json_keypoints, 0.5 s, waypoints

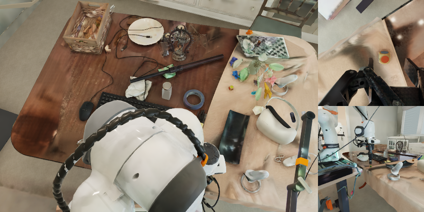R 213 -278 57, 0 -1 -100, 69 72 -1, 56. Camera 34 -129 1065, 45 1 -89, 0 -100 0
{"arm": {"points": [213.3, -277.0, 177.2, 187.3, -305.5, 57.4, 239.7, -250.5, 57.0]}}

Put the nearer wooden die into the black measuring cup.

{"arm": {"points": [212.7, -281.6, 146.2, 186.7, -309.2, 26.2, 238.2, -253.7, 26.2]}}
